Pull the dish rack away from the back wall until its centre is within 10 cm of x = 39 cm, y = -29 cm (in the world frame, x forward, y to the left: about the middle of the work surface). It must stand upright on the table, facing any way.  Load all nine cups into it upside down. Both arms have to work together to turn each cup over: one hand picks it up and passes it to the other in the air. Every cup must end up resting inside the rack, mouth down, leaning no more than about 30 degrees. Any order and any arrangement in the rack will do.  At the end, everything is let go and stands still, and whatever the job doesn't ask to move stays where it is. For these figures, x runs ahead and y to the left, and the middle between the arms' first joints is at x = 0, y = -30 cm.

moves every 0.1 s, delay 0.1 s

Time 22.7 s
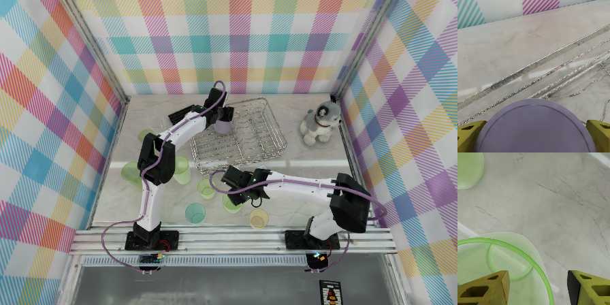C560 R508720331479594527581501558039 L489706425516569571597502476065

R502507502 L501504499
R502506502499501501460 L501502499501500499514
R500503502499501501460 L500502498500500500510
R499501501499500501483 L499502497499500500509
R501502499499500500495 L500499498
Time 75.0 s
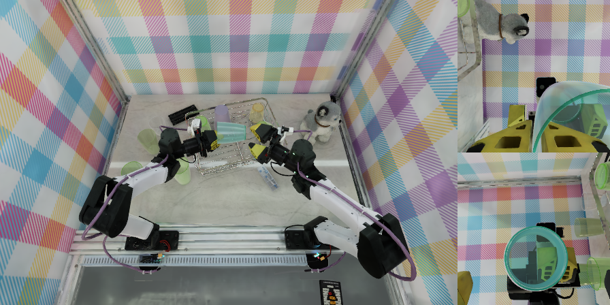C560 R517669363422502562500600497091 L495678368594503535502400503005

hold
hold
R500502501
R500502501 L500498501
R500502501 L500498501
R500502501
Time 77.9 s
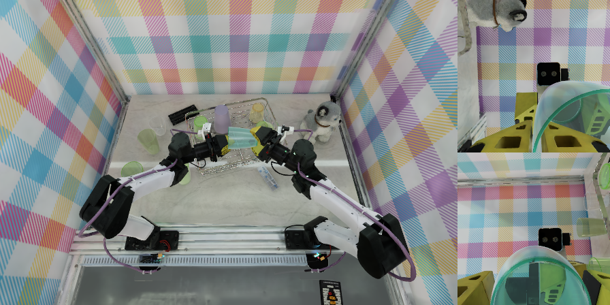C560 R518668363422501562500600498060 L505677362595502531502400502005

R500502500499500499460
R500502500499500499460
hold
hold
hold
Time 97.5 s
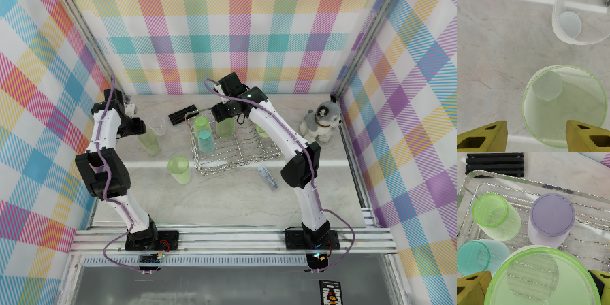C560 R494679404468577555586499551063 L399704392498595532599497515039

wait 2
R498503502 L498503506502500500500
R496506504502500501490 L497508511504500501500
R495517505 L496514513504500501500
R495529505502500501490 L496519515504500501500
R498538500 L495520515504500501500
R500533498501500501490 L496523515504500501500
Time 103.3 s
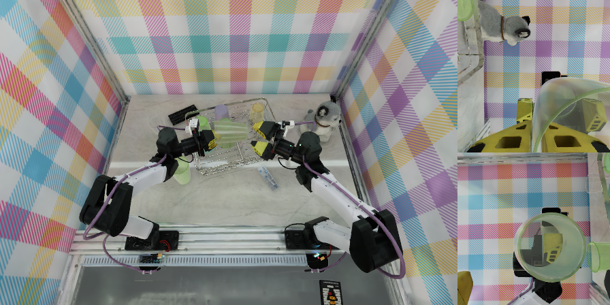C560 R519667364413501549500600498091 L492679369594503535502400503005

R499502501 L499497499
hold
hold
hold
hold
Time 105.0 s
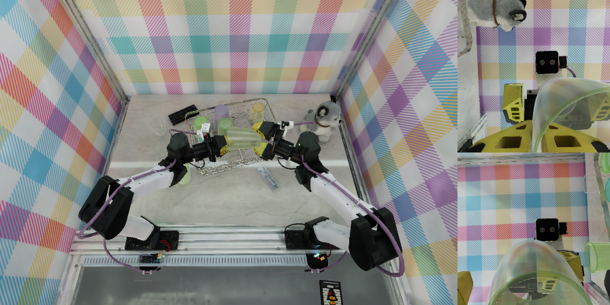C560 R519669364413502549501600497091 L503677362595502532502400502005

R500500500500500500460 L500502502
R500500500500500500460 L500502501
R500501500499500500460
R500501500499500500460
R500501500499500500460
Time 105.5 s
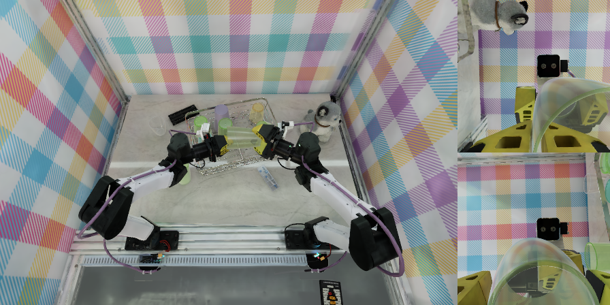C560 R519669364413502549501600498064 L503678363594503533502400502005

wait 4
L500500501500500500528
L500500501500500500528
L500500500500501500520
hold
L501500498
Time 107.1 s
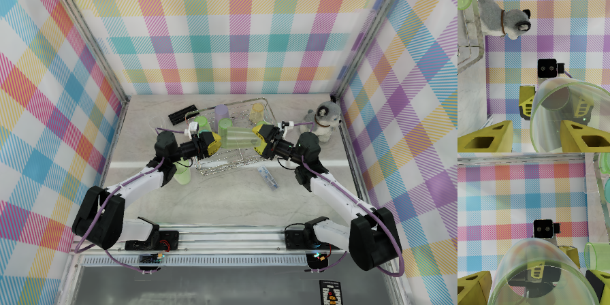C560 R519669364413503549501600497064 L489678365593507536507400502033

R487524510496505470490 L429551535495484540505
R480514510502504461490 L429546537498485543500
R474504509509500453490 L427545536497488545500
R473504508511497448490 L426550535494490545500
R472506507512494445490 L426553532489494545500
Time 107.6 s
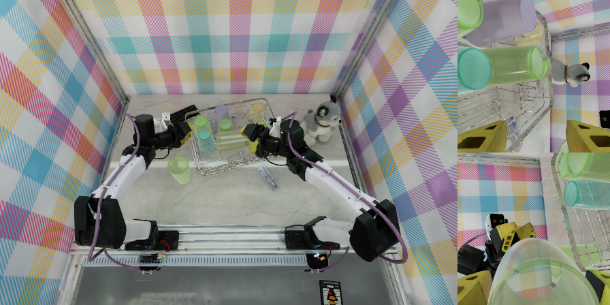C560 R510674367420535549536593493064 L460687382570542558549413505039

R474509506512492443490 L426552530486497544500
R473507505512489444490 L425549528483501543500
R473503504512486445490 L425548525480504542500
R475506506513482449490 L425546522476507541500
R478511507513479451490 L425545519472509539500
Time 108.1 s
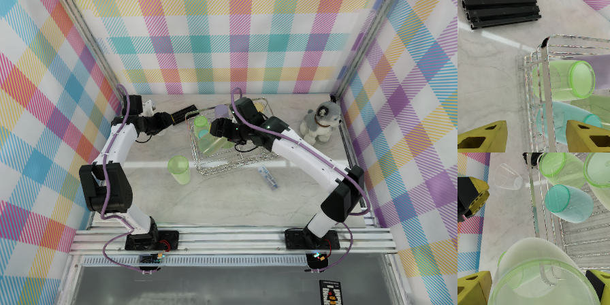C560 R489671371444569546581557514064 L432698400535576555585450515039

R486525507512479455490 L430540519472510536500
R491534508512479459490 L433538517473509533500
R498538506510482465490 L447535515478507526500
R499533507509484471490 L459533514484505520500
R496519505508487481490 L478533505488504511500
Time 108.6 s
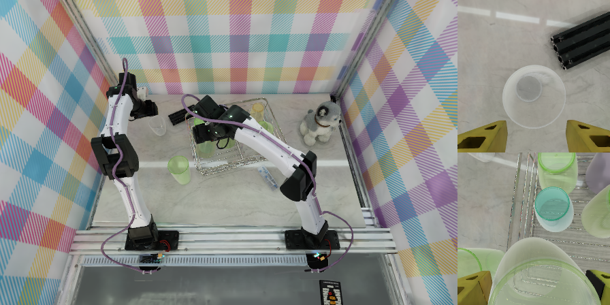C560 R479682375468584544591514539064 L408704418504592540599491512039

R493508504507489488490 L491531500492503503500
R495499501505492493490 L497527494492501500500
R497495501505494495490 L497524494493500499500
R500496500504496496490 L497524494493499499500
R501497500503497496490 L497524494493499499500
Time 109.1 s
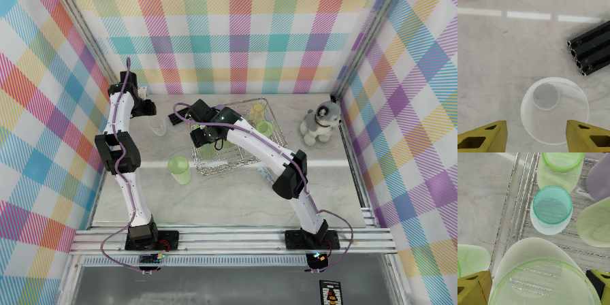C560 R477686376472585544588504548064 L405707420500593538600497508039

R501498500503498496490 L497524494493499499500
R501497500503498496490 L497524494493499498500
R500498500502498497490 L497523494493498498500
L498519494494499499500
L499511495496499499500
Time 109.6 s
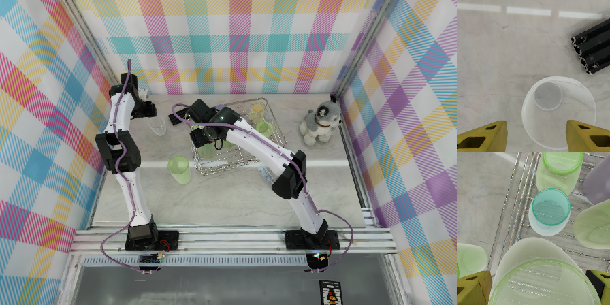C560 R476685376473585546586500551064 L404712420500594534600497508039

L501502496
L501498498
L501498498
L501498498
L501498499
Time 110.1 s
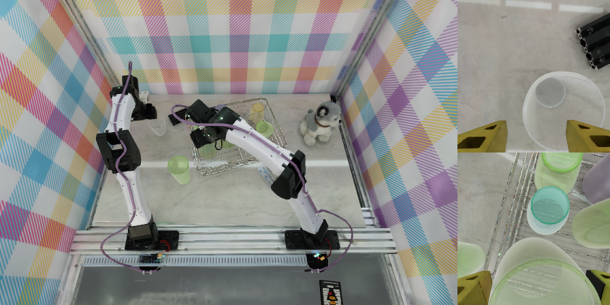C560 R477685376474585545586499551064 L404713419500595532600497508039

L501497500
L500497500
L500497500
L500497501
L500497501
L500497501
L500497501
L500498501
L500498501
L500498501
L500498501
R496505502 L499504507503500500500
R493511504 L498510513505500501500
R491520506501500501490 L497519514505500501500
R490528507502500503490 L497526514504500501500
R492538505502500502490 L497528513503500501500
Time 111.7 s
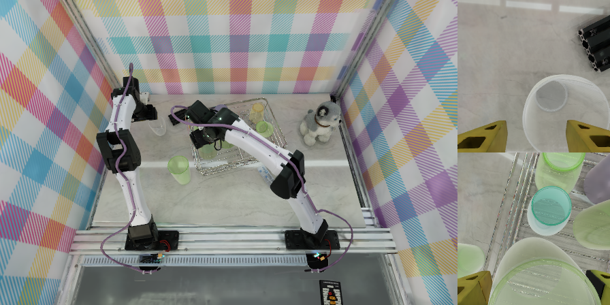C560 R476689377475586545586499551064 L404716419500595532600497509039

R495538503502500503490 L497530513
R495521503504500505490 L497530508500500500500
R495509504505500507490 L498530502497500500500
R498499502504500506490 L499524501
R502498499503500504490 L499518502
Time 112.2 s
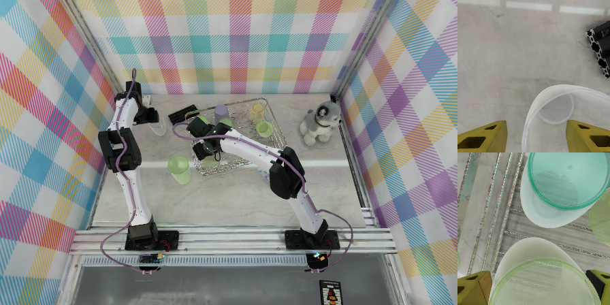C560 R477709376480589541586495551064 L404722421500595533600497509039

R502497499502500503490 L499515503
R502497499502500503490 L499514503
R501497499 L498514503
R501497499 L498514503
R501497499 L499513502
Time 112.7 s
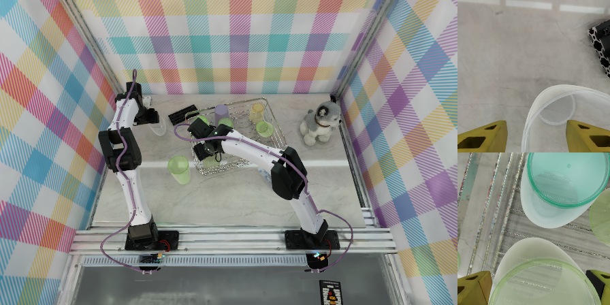C560 R477709376479588542586496551064 L404724421500595532600497509039

R501497499 L499509501
R501497500501500502514 L499503501501500500460
R501497500500500501510 L499499501501500500460
R500497500500500501509 L499498501501500500482
R501496500 L499497500501500500495
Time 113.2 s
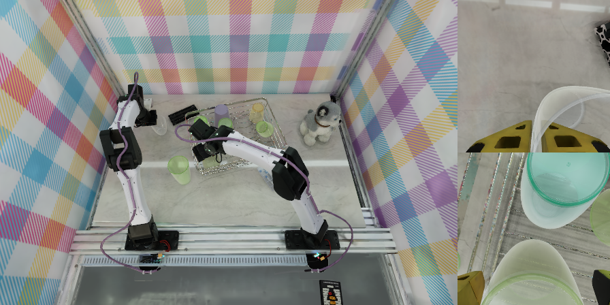C560 R477710376478588543586497551074 L404727421500595531600497509005

R501496500 L499497500501500500495
R501497499 L499498500500500500495
R503489494498500501500 L503483499503501497495
R505482488496499501500 L507468499506501494495
R500465487496502510500 L512441495515498486495
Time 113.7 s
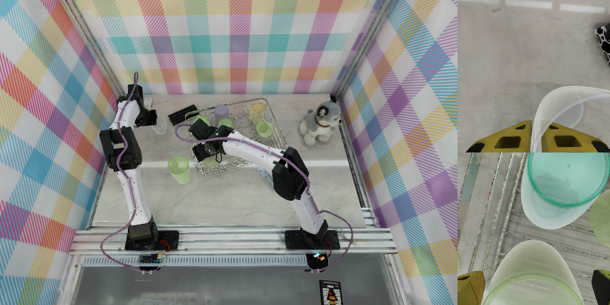C560 R477709376477587543586497551073 L403727421500595532600497509005

R495451487495505519500 L517413491524496478495
R496441487493510529500 L533394482531494471495
R499439486491513536500 L546384482536494467495
R505445487489514539518 L565404477531496466495
R508449492488514541518 L576427475525499466495
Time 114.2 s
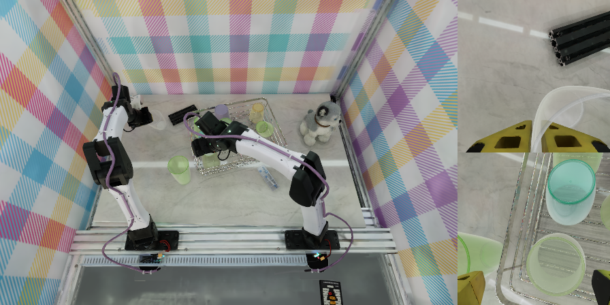C560 R477691369458581541587522545077 L409706411518584551594470516005

R515456496487512542510 L586447473518502466495
R520459497487510543500 L591454470515505466495
R524462496487506543500 L590450470514507465495
R526460496488502544500 L587443469514508464495
R526459495489498544500 L586439469513511462495
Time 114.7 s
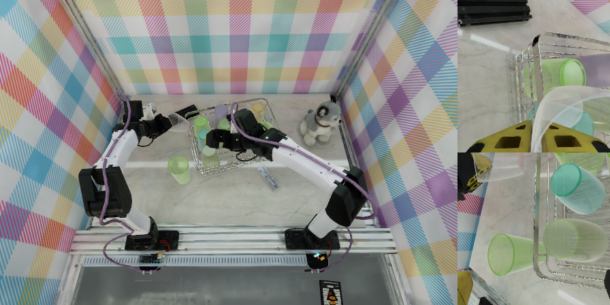C560 R491679366432562540573565523091 L440697396546565560576436512005

R527459494490495544500 L586439466512514461495
R527460493491492543500 L586440464509517459495
R529461492492491542500 L585440461508520457495
R527464492493490537500 L580442461506521458495
R525466492495490533500 L574443460505521459495
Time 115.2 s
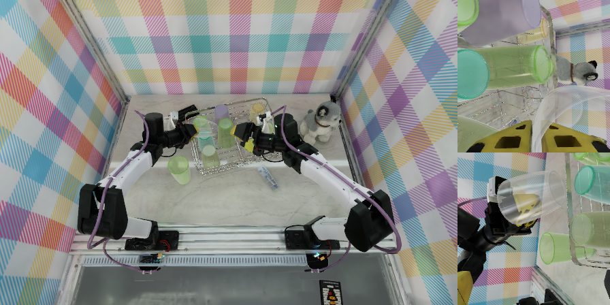C560 R509673365410526536530595507091 L475689380579534551538408504005

R520471493496490528500 L561446467506517464495
R518477494497492523500 L551452473505513468495
R513484497496495517500 L536466481502510477495
R510491501495498511500 L526477484500508484495
R505493502496499507500 L515478489502505490495
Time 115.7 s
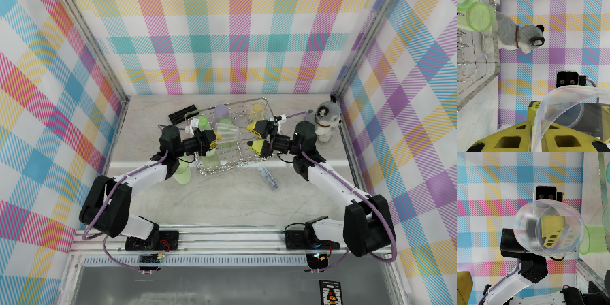C560 R515669364405506532506600500091 L493682371592510538509401505005

R503496503498499504500 L509480492504504493495
R502498502499499503500 L506482495505503495495
R502500502 L505484495505503496495
R502501503 L505486495505503497495
R502501503 L505487495505503497495
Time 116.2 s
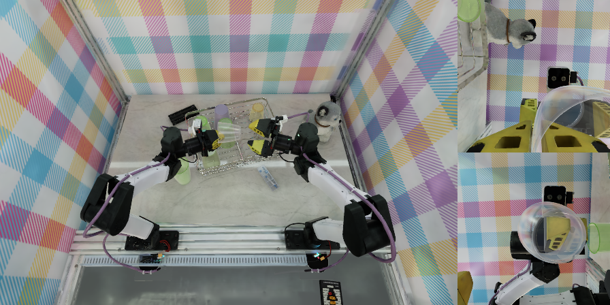C560 R516667364405502532501600498091 L495680370593506537504400507005

R501502503 L505488495505502497495
R500503503 L504490496504502498495
R499504502 L502494497503502499495
R499504502 L500497499
R500502501 L500498500
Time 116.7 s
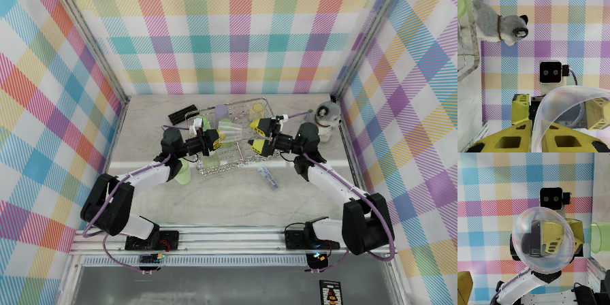C560 R516667365405501531500600498091 L497678369594503535502400503005

hold
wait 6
L506499503500495500495
R500502501502500500500 L513499504500490500495
R500504501501500500500 L522499499500489500495
R500507500500500499500 L527499496500489500495
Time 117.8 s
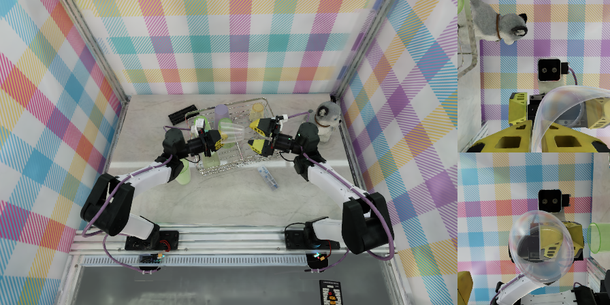C560 R516668365405501531500600498091 L501677367593502536502400502005

R500505499 L523499493500493500495
R500502499 L518499492500496500495
L509500498500496500495
L503500502500496500495
L500500505500495500495
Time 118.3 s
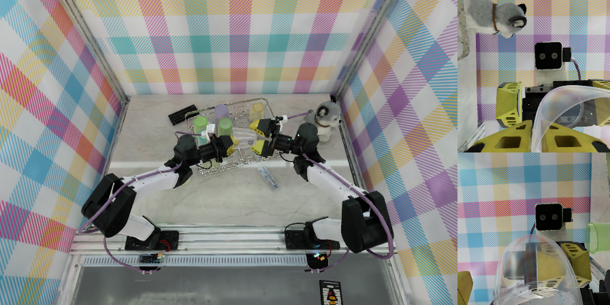C560 R516669365405501531501600497091 L509677363593502537502400502005

L499500505500496500495
R500502499500500500460 L499500504500496500495
R500502499500500500460 L500500504500497500495
R500501499501500500460 L500500503
R499501499500500500460 L500498502
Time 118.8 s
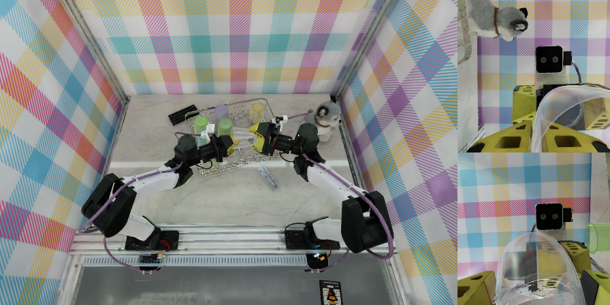C560 R517669365405501532500600497058 L509678363592503539502400502005

R499501499500500500460 L500498502
R499501499500500500460 L499498502
L499498502
L499498502
L499499502
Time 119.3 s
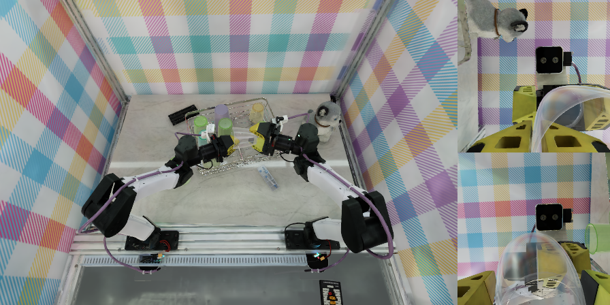C560 R517669365405501532500600497058 L509678363592503539502400502005

L499498502
L499498502
L499498502
L499499502
L499498502
L499499502
L499499502
L499499501
L499499501
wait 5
L500499500500500500527
L500499500500500500527
L500499499501500500520
R500494501 L502502495500503501500
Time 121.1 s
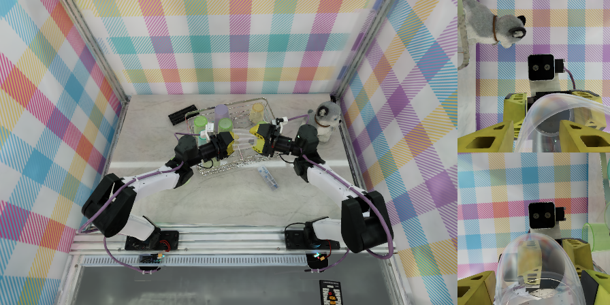C560 R517671365405502532501600495058 L508677365590502543501400502031

R500493501 L502503494500504501500
R500493501 L502503495500503501500
R500493501 L494508491498505503500
R500493501 L486513488496507505500
R500493501 L469518489495503512500
R500493501 L454523490494497518500
R506507509496506493490 L438528488496491529509
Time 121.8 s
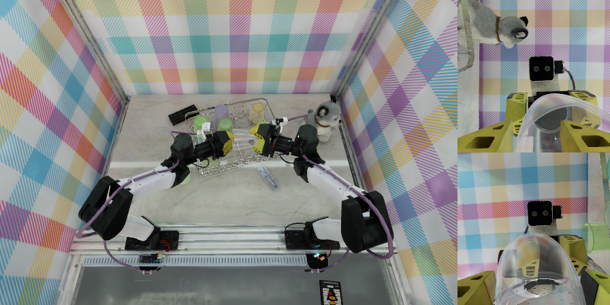C560 R517671365405502532501600496058 L503676365590505543504400503031

R513520516489513486490 L430536486496488537509
R522533520484519476490 L428546483494489544505
R531541522482524468490 L429550481493491547500
R537545522482526461490 L433549478492495549500
R543548522482526455490 L435549474491498549500
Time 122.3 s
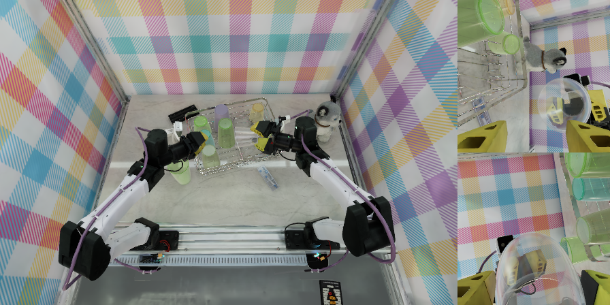C560 R521675371414525544519597483058 L476678364574533559540408501039

R546547521482523451490 L436548471488502549500
R547549520481520449490 L435546469487504549500
R545551517480515447490 L434542468486506548500
R545549512479512446490 L435539468484508547500
R544542511480508446490 L442539469481510545500
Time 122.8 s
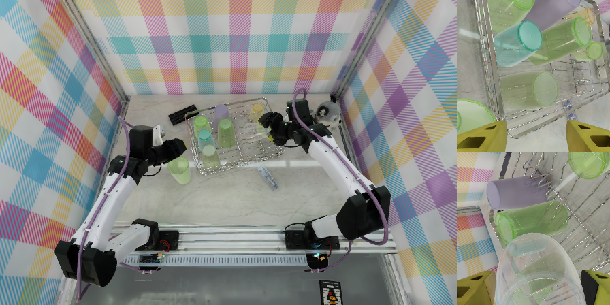C560 R534683383457573554562567459058 L449687360540570559584446507039

R544535510481505446490 L448537471479512543500
R541530509482502449490 L466533475478514537500
R539526507482501451490 L478529479478514533500
R535523505484501458490 L488524482481512526500
R531519503486501464490 L494520483483511522500
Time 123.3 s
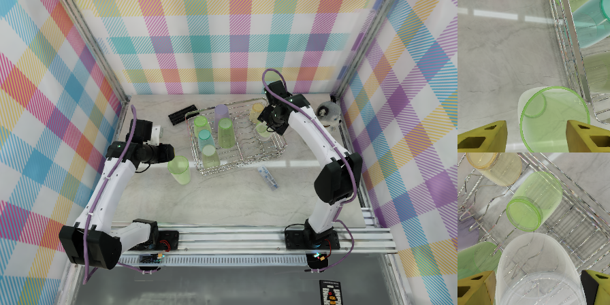C560 R541688392499590543584525451058 L438693359515588545598483502039

R522515501490501475490 L497515485487509515500
R513511503493500484490 L500510488490507509500
R509510499495500489490 L499509487491505506500
R509511497495500491490 L498508485491503504500
R509513495495501492490 L497509484491503504500
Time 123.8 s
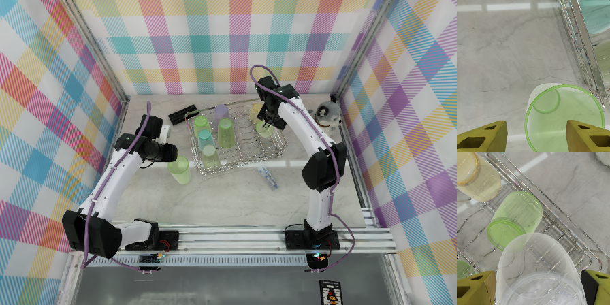C560 R543689396515591539587507451058 L439695360507592539600494494039

R509513495495501493490 L497510483491502504500
R509513495495501493490 L497510483491502504500
R509513495495501493490 L497510483491502504500
R508513495495501494490 L497509485492502503500
R505511496495501495490 L497507488493501502500
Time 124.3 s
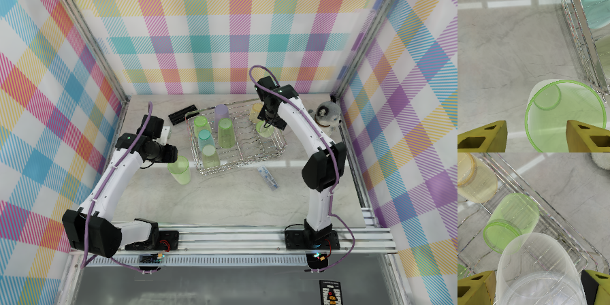C560 R544690396518590539587504451058 L439696358506593537600496493039

R504508497497501497490 L498505491495501502500
R502503498 L498503494497500501500
L499501498
hold
hold
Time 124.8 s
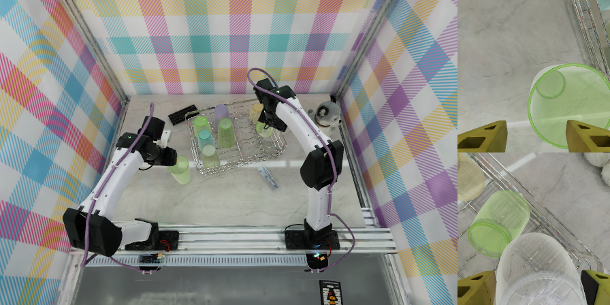C560 R545692395521591535587499451058 L438697355505595531600497492039

hold
R499504501502500501490 L502503507503500499500
R499509503504500502490 L503508512505500499500
R499522503504500501490 L503515514505500499500
R497524507507500503490 L503522514504500499500
R493520511509500504490 L503526512
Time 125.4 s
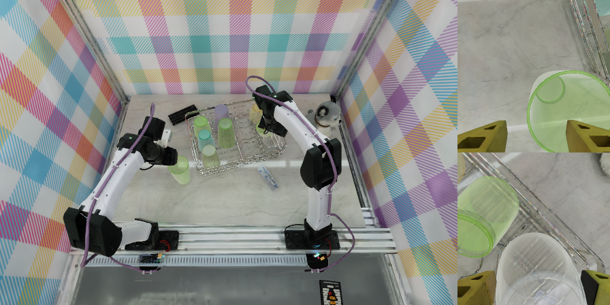C560 R547702393525592529587493451058 L438699357505594533600497492039

R489517514511500505490 L503527512
R489512515511500505490 L502526511
R491512513510500505490 L502525510
R496509508507501504490 L501522505501500500500
R499508503505501503490 L500519501499500500500
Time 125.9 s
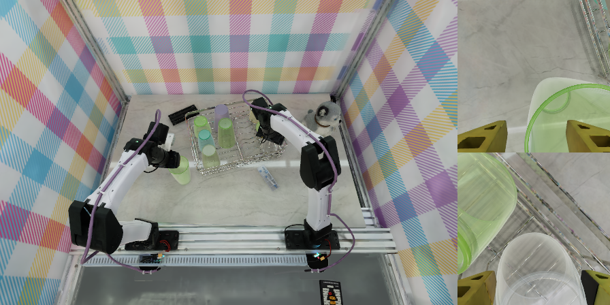C560 R546714392525592530587492452058 L438708358505594533600497492039

R498501504505501503490 L500513501
R498496505505501503490 L500510501
R497496505505501503490 L500508501
R497496505505501503490 L500508501
R497496505505501503490 L500508501
R497496505505501503490 L500508501
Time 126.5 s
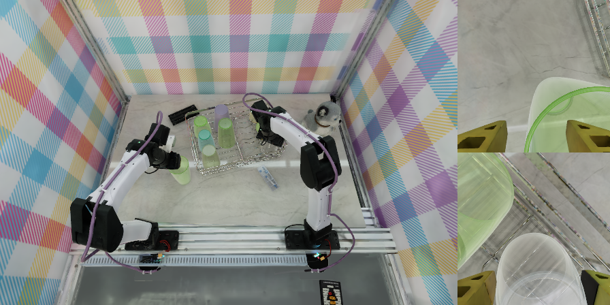C560 R546717392525592530587492452058 L438710358505595532600498492039

R497496505504501503514 L500506501500499500460
R498496505503501503510 L500503502501500499460
R498496504502501502509 L500501502501499499482
R499496502 L500501501500500499495
R500497500 L501501500500500499495
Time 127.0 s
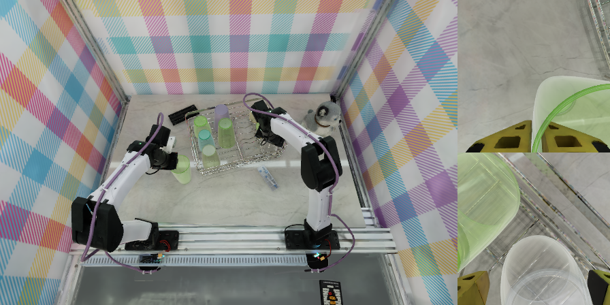C560 R545717393523591533587495451067 L438711359505595532600498492006

R500497500 L501501500500500499495
R496491491499500502500 L500492488497500500495
R491485483497500504500 L497483477493500500495
R481470480503500512500 L498462467493500498495
R472460478508501520500 L499442459493500495495
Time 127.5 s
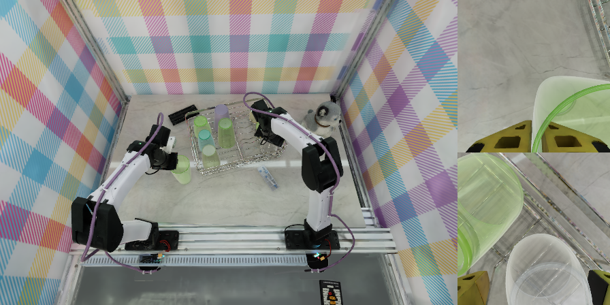C560 R544714392521591535587499450067 L438711357504595530600498492006

R470451472511502529524 L505421455499498486495
R469448469513503535524 L510413450503496478495
R469450471514502539513 L517421439505492467495
R468452475514500541500 L522431433506490459495
R467456480514497542500 L528438446510491452495
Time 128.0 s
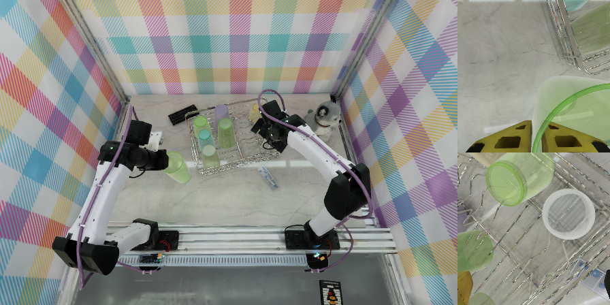C560 R536692378487584552576542451091 L440682342525588539597475496006

R467458485515493542500 L534438464514492449495
R468458488516489542500 L545446489513497447495
R470456490517486541500 L554455507511503447495
R474452491518484540500 L563465529509509447495
R475450490520481540500 L568468545508512449495
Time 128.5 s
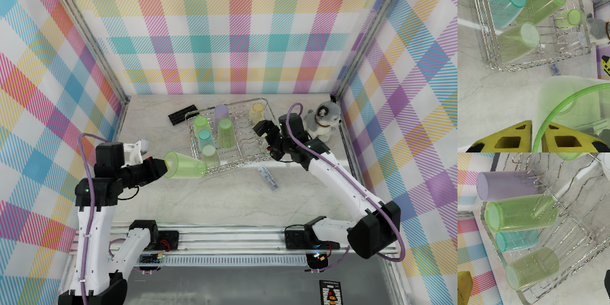C560 R529682370452563561554576464091 L451671336558561554572431501006

R477451489521479538500 L569471552508514452495
R479452487522478536500 L567469556509515455495
R482456488521479532500 L561472554509514458495
R485459488520480529500 L559475550509514459495
R488464490518483524500 L553477543508512463495
